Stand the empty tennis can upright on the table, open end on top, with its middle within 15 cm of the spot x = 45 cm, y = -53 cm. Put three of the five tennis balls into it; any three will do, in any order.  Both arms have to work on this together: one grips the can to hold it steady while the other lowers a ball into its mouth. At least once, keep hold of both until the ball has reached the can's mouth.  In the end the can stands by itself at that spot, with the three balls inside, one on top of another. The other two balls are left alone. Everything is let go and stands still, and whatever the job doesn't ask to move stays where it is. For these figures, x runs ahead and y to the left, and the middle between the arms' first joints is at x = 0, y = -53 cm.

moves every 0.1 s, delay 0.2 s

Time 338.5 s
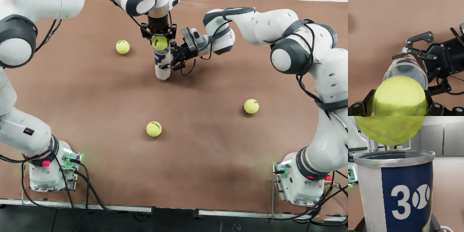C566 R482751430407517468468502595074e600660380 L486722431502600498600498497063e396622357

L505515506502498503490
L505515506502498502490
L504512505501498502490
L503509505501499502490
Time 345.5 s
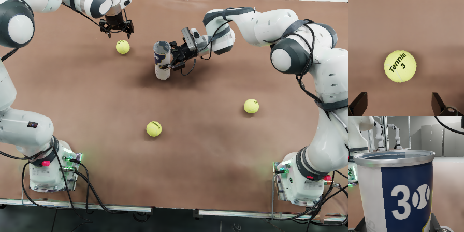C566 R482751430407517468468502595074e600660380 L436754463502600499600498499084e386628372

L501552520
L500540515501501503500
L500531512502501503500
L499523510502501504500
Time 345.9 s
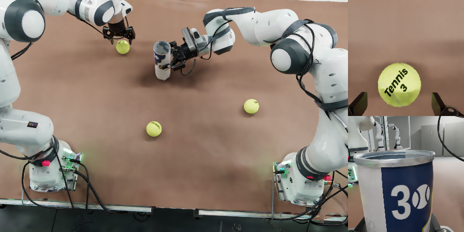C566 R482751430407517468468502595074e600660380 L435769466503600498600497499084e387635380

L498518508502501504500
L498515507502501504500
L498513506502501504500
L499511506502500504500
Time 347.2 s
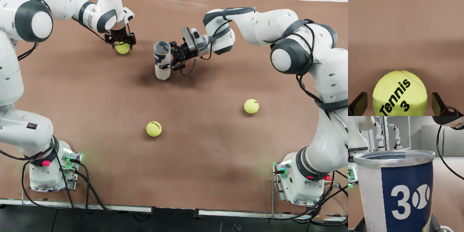C566 R482751430407517468468502595074e600660380 L435777466500600500600500498084e389639383

hold
hold
hold
hold
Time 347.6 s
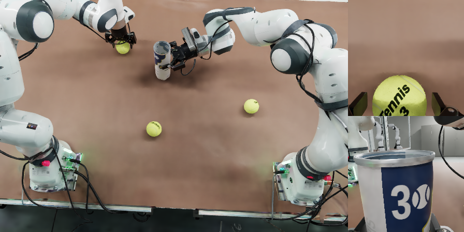C566 R482751430407517468468502595074e600660380 L435777467500600500600500498084e389640384

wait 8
L500499499499500499460
L500498499500500499460
L501498500500500499460
L501497500500500499460
L501486500500500499460
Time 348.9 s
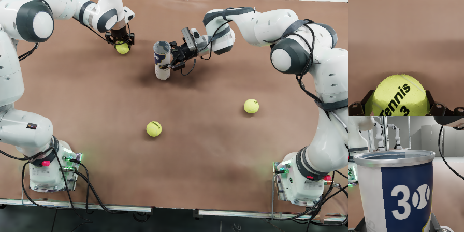C566 R482751430407517468468502595074e600660380 L435777467499600500600501498064e389639384

L501475500500500499460
L500453499500500499460
L500434499
L500416498
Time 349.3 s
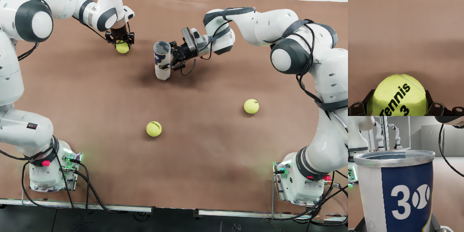C566 R482751430407517468468502595074e600660380 L435773468499600500600501498063e389637381

L501405496
L507402491
L512403488
L528413479
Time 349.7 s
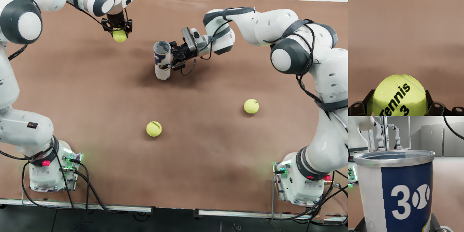C566 R482751430407517468468502595074e600660380 L435748468498600501600502500063e387629372

L541422472499502498490
L557438464
L568449458
L575462454
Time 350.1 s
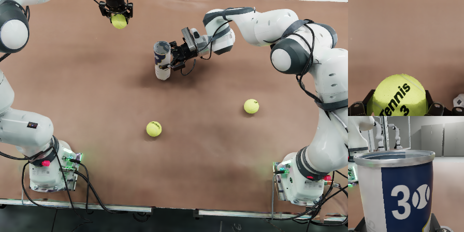C566 R482751430407517468468502595074e600660380 L443723462498600501600502498063e387622362

L578470453
L579477452
L578480453
L570494458
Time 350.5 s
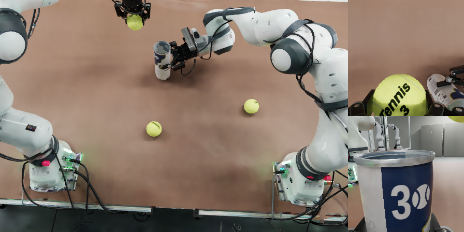C566 R482751430407517468468502595074e600660380 L465713447498600501600502497063e391620356

L563506464
L544523478
L529536491
L518538502
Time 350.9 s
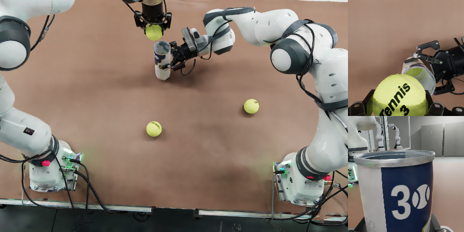C566 R482751430407517468468502595074e600660380 L483712432499600500600501498063e395620355

L511536506
L508528505
L506521504
L505514504
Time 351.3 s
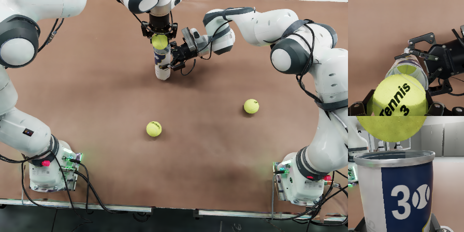C566 R482751430407517468468502595074e600660380 L486723431499600498600501498063e398623358

L504510504503500499490
L504506504
L504504504
L504503503
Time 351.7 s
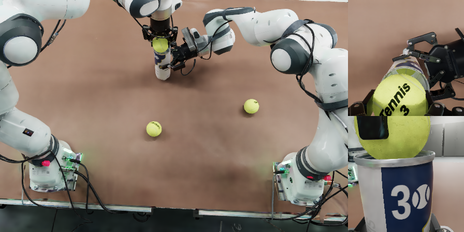C566 R482751430407517468468502595074e600660380 L487726431498600498600502497063e398623360

L505503503
L505503503
L504503502
L502502501
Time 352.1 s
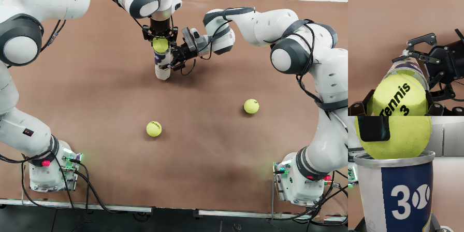C566 R482751430407517468468502595074e600660380 L487726432499600499600501498063e398624359

hold
hold
hold
hold
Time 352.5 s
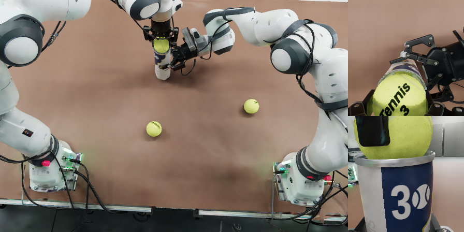C566 R482751430407517468468502595074e600660380 L488727432500600500600500498063e399624359

L500498500500500500522
L500498500500500500522
L500497500500500500522
L500497500500500500515
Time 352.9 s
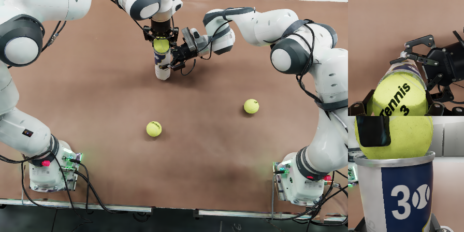C566 R482751430407517468468502595074e600660380 L488727432500600500600500498069e399624359

L500487500
L500476499
L499463486
L497453471
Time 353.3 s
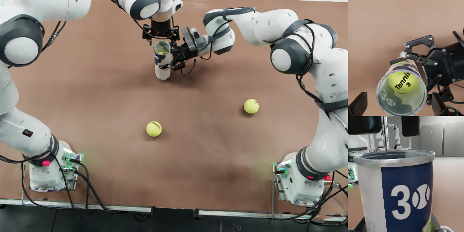C566 R482751430407517468468502595074e600660380 L488726433500600501600500498084e398623358

L495461445498502500500
L494473424497504500500
L490494410497506500500
L486509405497506501500
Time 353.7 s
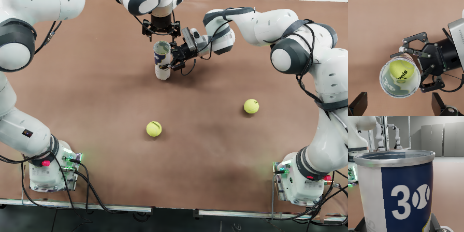C566 R482751430407517468468502595074e600660380 L489714424501600502600499496084e396619350

L485521408498506501500
L485528413499506500500
L486534417499506499500
L487537420500505499500
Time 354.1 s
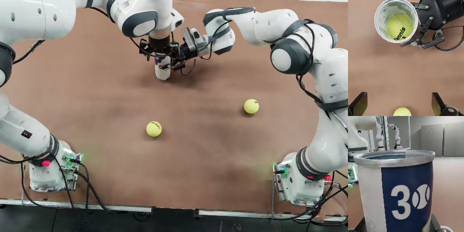C566 R482751430407517468468502595074e600660380 L487718398499600500599501489084e391614336

L487539423500505499500
L488540424500505499500
L489540428500505499500
L489540432500504499500
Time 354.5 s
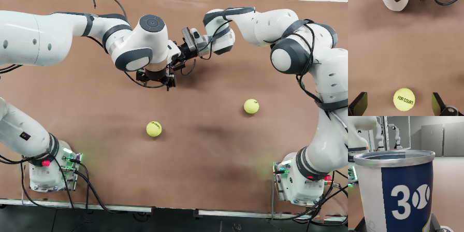C566 R482751430407517468468502595074e600660380 L484731374500600500598501482084e388612327

L490535441500504500500
L491530449499503500500
L493521462
L495515472499501499500
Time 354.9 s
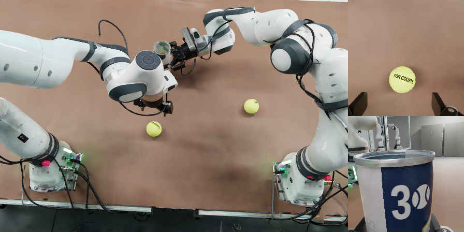C566 R482751430407517468468502595074e600660380 L482743356499600501597501476084e387612322

L496509483
L497505489
L498502493
L499501494
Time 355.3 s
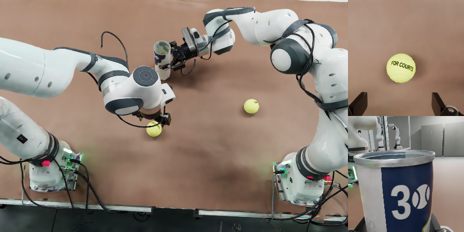C566 R482751430407517468468502595074e600660380 L481746350500600501597501474084e387612321

L499500494
L499500495
L498500497
L498499500
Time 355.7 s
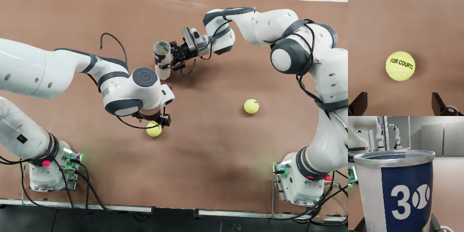C566 R482751430407517468468502595074e600660380 L481747348500600500597500475084e387612321

L498499502
L498498503
L499498503
L499499503
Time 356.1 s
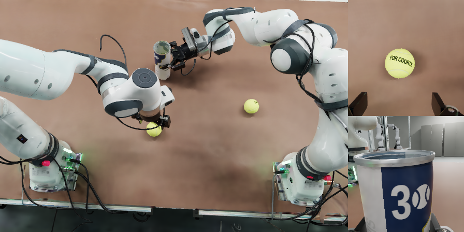C566 R482751430407517468468502595074e600660380 L481747348500600500597500476084e387612321

hold
hold
hold
hold
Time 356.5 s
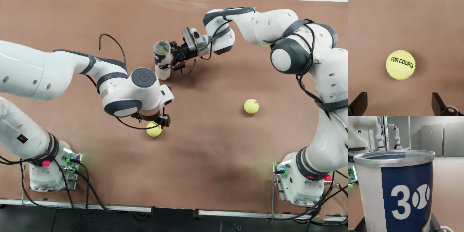C566 R482751430407517468468502595074e600660380 L480747349500600500597500475084e387612320

L502507503
L503515508
L505530515
L508545520
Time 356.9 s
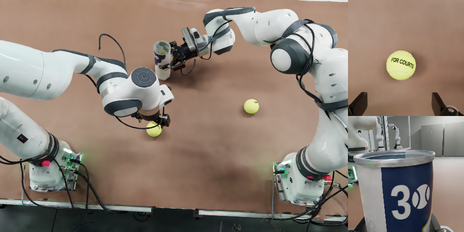C566 R482751430407517468468502595074e600660380 L480747349501600501597500476084e388612322

L510557515
L511564508496499501500
L511561501495498500500
L511555499495498500500
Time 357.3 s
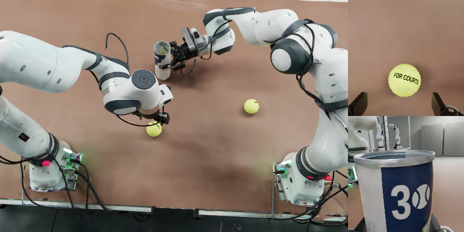C566 R482751430407517468468502595074e600660380 L480758356501600504596501474084e393614331

L510544498497498500500
L509535497
L507527496
L505521495
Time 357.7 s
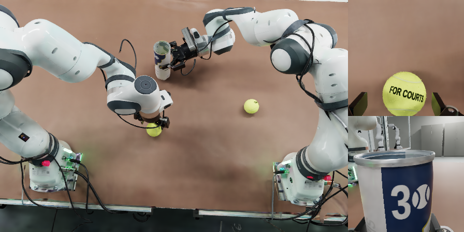C566 R482751430407517468468502595074e600660380 L480771356501600500597499475084e401618343

L504517496
L504515497
L504513497
L504512497
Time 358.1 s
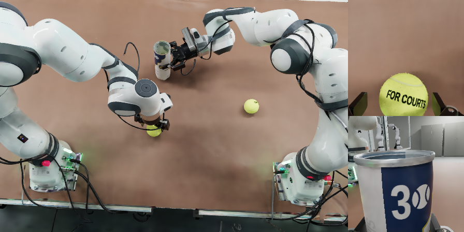C566 R482751430407517468468502595074e600660380 L480773355501600500597499475084e403620346

L504511497
L504511497
L504511497
L504510497
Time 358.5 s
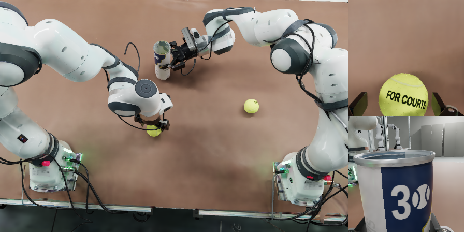C566 R482751430407517468468502595074e600660380 L480774355501600501597499475084e404620347

L504508498
L504504500
L503501501
L501499502
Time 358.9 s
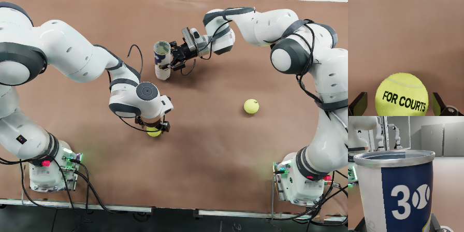C566 R482751430407517468468502595074e600660380 L480777354500600500597500475084e406622348

L499498501
L498498501
L498498501
L498498501
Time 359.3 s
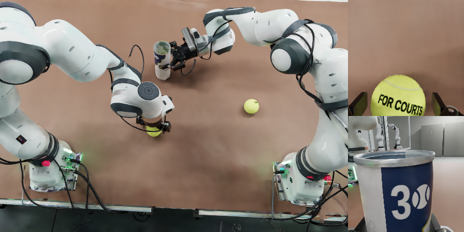C566 R482751430407517468468502595074e600660380 L481777355501600500597499476084e407622349

L498498501
L498498501
L498498501
L498498501
L498498501
L498498501
L498498501
L498498500
L498498500
L497499500
L497500499
L497500499
L498500499499500501460
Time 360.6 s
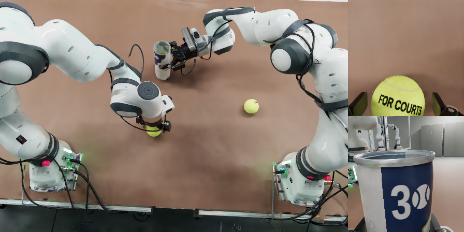C566 R482751430407517468468502595074e600660380 L481776355501600500597499476084e406622348

L499499499499500501460
L500498500499500501460
L500498500499500500460
L500488499499500500460
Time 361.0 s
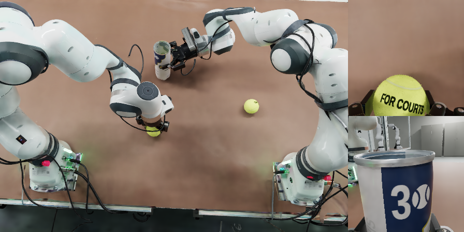C566 R482751430407517468468502595074e600660380 L481776355500600501597500475064e406622348

L501477499499500500460
L500456499499501500460
L499439501
L497422503
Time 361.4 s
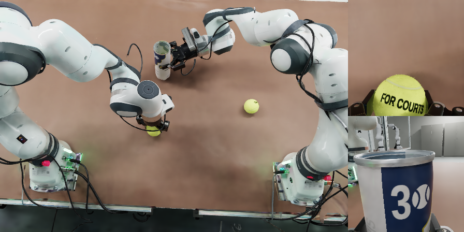C566 R482751430407517468468502595074e600660380 L481772354500600499597500477063e403619344

L495412505
L495409515503501500490
L499409524503501499490
L504417540
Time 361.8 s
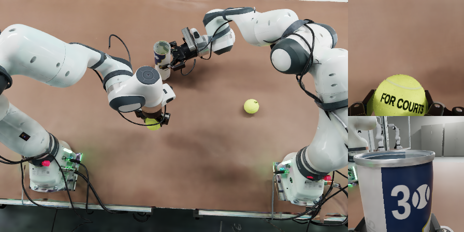C566 R482751430407517468468502595074e600660380 L480750355499600499597501476063e391613328

L508427553
L511442566496502498490
L514454575495502499490
L515466582495502499490
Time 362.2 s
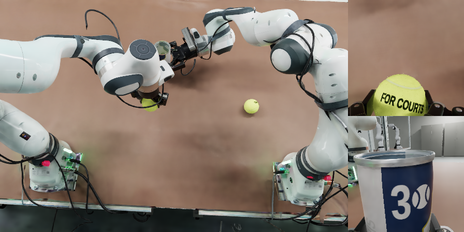C566 R482751430407517468468502595074e600660380 L479726369499600505597502477063e383612315

L518474586495502499490
L520480588494502499490
L521483590494503499490
L521487592494503499490
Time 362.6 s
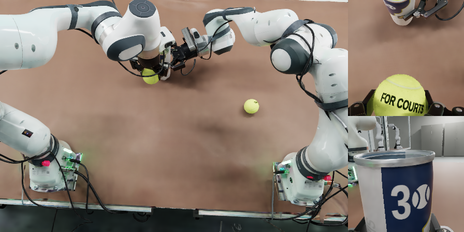C566 R482751430407517468468502595074e600660380 L480714393500600505597501478063e385612324

L521489594494503499490
L520503586495502499490
L519516579495502499490
L517532556495503499490
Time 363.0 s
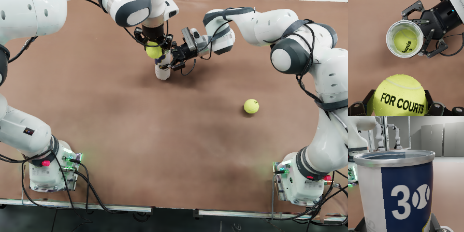C566 R482751430407517468468502595074e600660380 L483708418500600504597501477063e391615341

L515542537495503499490
L513542521496503499490
L512537514498503499490
L510528512
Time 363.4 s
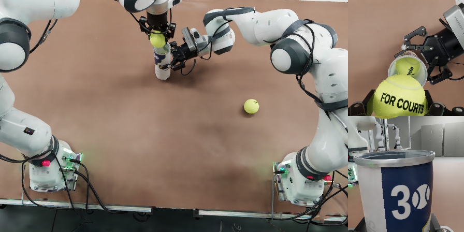C566 R482751430407517468468502595074e600660380 L485717430499600501597501477063e395620354

L509523510
L509519509
L508518508
L508515508
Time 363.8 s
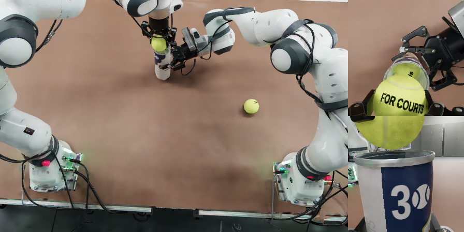C566 R482751430407517468468502595074e600660380 L486723430499600500597501476063e397622358

L508514508
L508512508
L508512508
L508512508
